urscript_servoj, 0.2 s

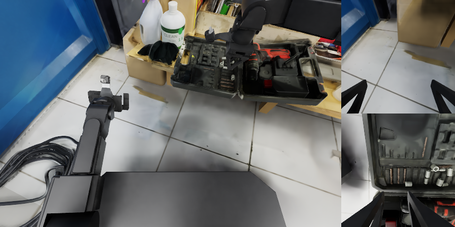R joints -80 32 93 -70 -76 40 75, 626 -179 114, 0 0 -100, 98 -19 0, 34. L joints 6 -8 0 86 -1 -1 -34, 607 268 -38, 84 9 -53, 1 -99 -15, 99. Torso joints 320. Base. Camera 220 26 478, 50 0 -87, 0 -100 0
servoj([-1.4010, 0.5613, 1.6314, -1.2183, -1.3213, 0.6941, 1.3157]) # right
rq_move(168) # right
servoj([0.0967, -0.1363, 0.0068, 1.5045, -0.0111, -0.0121, -0.5956]) # left
rq_move(3) # left
set_torso([0.320])
set_base([0.000, 0.000, 0.0000])

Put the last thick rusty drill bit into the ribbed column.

halt
